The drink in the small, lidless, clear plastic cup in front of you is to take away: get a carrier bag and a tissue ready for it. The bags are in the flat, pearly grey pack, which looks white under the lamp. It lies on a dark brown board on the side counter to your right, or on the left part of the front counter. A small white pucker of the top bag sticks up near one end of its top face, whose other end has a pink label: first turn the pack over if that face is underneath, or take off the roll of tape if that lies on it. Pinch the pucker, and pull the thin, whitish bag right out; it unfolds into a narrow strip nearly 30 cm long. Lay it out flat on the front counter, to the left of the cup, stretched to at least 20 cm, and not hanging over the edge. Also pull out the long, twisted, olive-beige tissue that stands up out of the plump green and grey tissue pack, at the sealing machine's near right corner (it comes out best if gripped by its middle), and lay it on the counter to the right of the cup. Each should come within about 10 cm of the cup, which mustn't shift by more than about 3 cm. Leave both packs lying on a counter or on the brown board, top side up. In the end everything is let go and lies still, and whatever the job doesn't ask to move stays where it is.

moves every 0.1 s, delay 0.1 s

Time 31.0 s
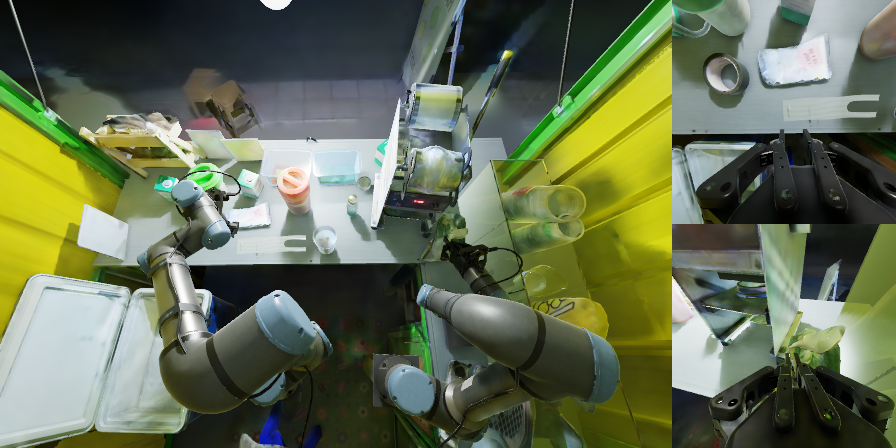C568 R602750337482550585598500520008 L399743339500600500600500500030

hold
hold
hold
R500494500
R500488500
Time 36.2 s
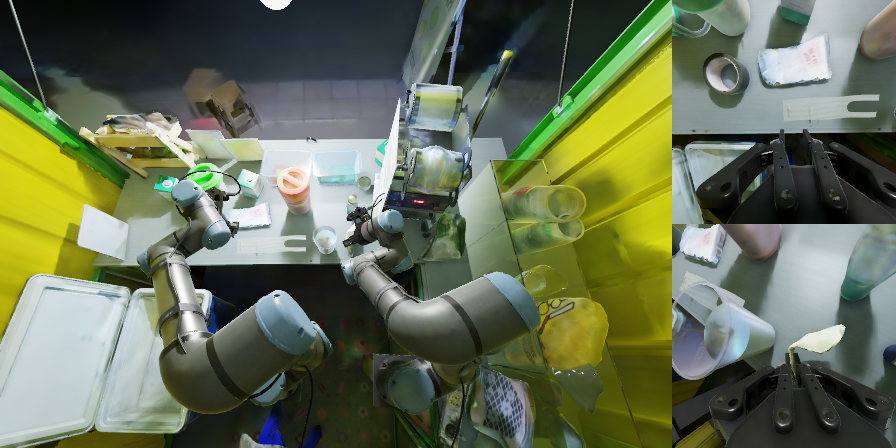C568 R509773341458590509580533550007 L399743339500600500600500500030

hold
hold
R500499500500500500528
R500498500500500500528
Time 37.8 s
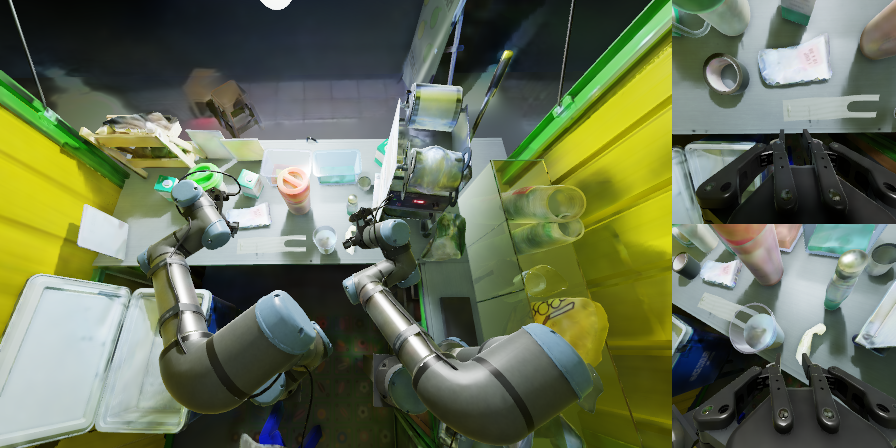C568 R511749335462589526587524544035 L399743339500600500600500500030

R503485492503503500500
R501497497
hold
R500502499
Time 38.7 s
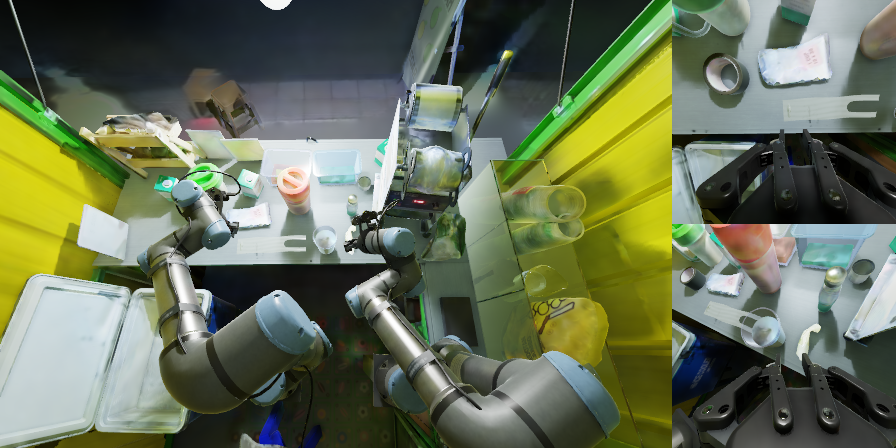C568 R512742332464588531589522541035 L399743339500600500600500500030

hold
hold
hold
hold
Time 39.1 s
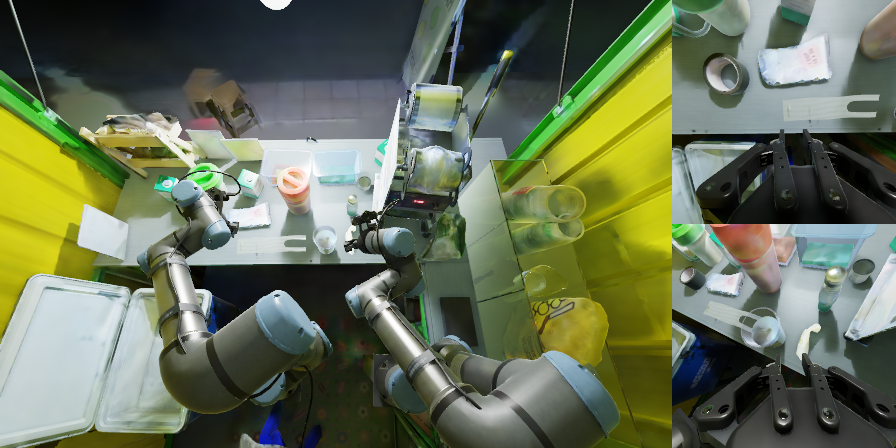C568 R512743332464588531589522541035 L399743339500600500600500500030

hold
hold
hold
hold
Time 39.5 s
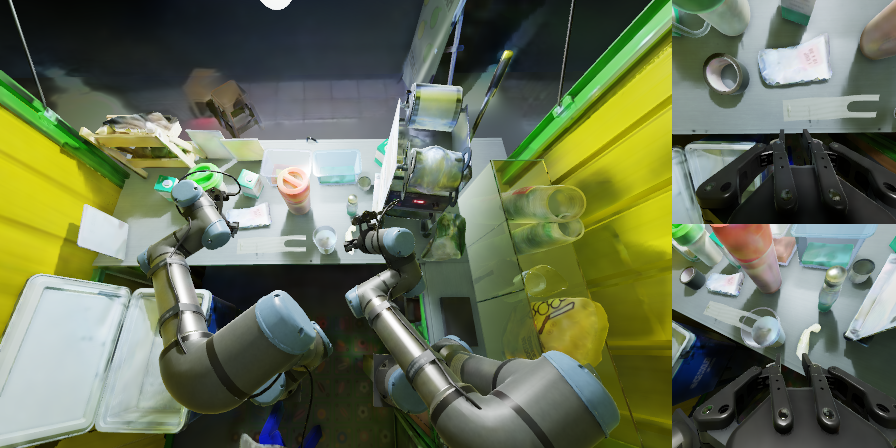C568 R512743332464588531589522541035 L399743339500600500600500500030

hold
hold
hold
hold
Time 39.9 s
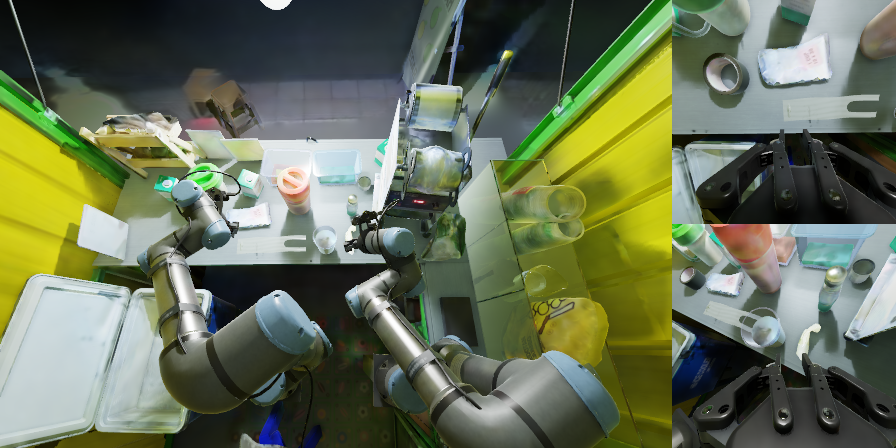C568 R512743332464588531589522541035 L399743339500600500600500500030

done
